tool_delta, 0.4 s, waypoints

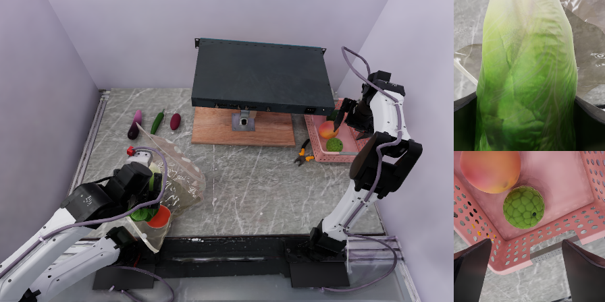R 461 711 518, 15 95 29, 89 0 -46, 77. L -236 701 263, 1 80 60, 100 4 -8, 79. Camera 855, 2 86 52, 100 -2 0

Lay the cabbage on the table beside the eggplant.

R500500500500500500501 L508502500499504499459
